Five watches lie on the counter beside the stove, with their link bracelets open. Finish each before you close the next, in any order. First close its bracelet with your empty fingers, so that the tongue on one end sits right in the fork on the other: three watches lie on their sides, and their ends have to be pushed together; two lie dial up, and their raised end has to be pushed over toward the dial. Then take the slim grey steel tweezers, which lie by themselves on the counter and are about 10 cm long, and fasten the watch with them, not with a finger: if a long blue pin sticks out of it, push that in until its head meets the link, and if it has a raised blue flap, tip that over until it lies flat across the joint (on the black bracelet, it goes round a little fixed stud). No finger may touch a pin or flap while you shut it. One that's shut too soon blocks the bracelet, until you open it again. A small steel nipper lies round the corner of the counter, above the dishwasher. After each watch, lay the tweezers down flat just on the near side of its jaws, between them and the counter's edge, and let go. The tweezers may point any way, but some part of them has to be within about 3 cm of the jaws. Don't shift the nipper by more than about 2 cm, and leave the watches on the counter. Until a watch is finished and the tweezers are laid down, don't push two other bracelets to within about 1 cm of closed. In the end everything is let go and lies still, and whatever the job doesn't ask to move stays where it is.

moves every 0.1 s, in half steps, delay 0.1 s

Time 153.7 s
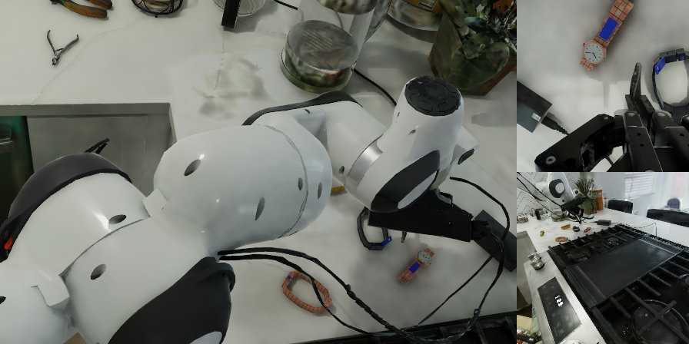C550 R607700392531594512407527523009e496613311

R497496510506494504491
R498498506506494504491
R500500502504494502491
hold
hold
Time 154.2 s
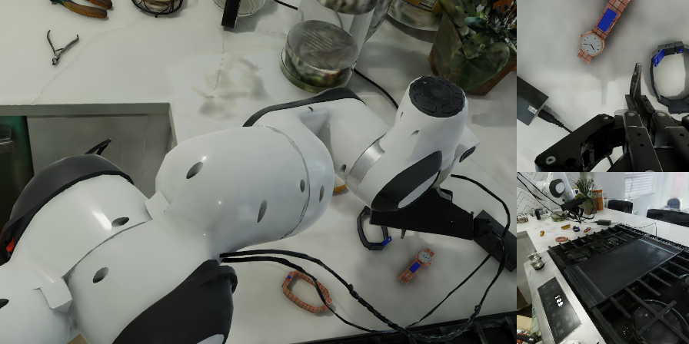C550 R607699394529595515406526521009e497613310

hold
hold
hold
hold
hold
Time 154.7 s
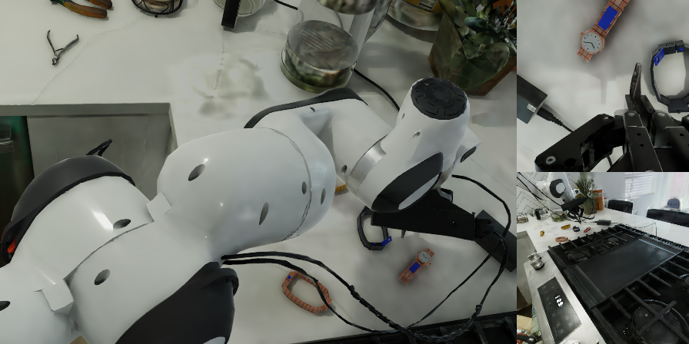C550 R607699394529594516405525520009e497613310

hold
R496514498
R492526499
R488532497
R482534497
R478524496
R474512496
R472502496
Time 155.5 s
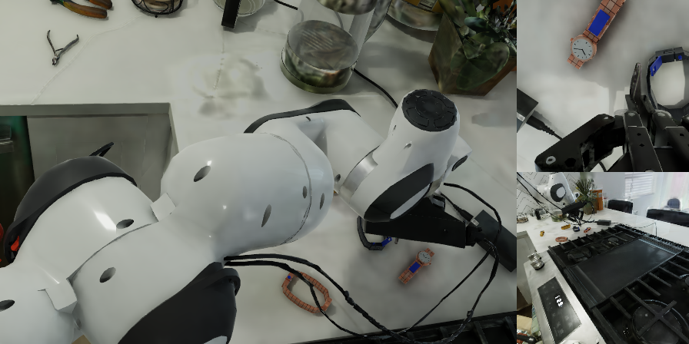C550 R606704395529594516405525520009e498614310

R468498494
R467496492
R463494487
R467492486
R473490486
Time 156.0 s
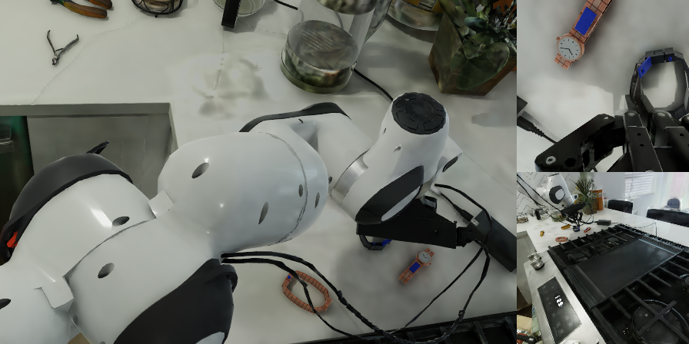C550 R603706395528594517405525519009e497613311

R477488486
R481488487
R483488487
R483488489
R483496489
